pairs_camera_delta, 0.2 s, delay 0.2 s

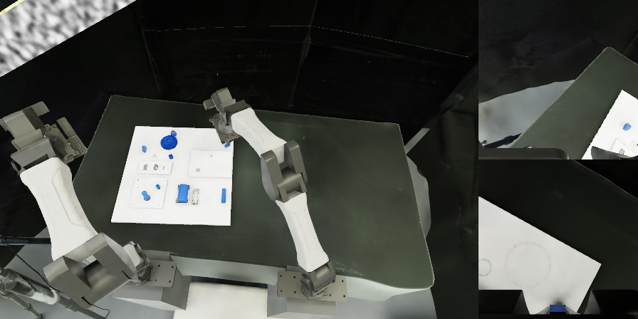R -47 -64 1043, -24 12 96, 88 -39 26, 17. L -470 -6 762, -46 -17 87, 80 -51 32, 72. Camera 899, 3 -51 -86

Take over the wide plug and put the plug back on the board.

R: position x=+0 y=+2 z=+3 rotation rx=-0.4 ry=+0.1 rz=-0.1 grip=-17 | L: rotation rx=-0.1 ry=+0.1 rz=-0.1 grip=+2
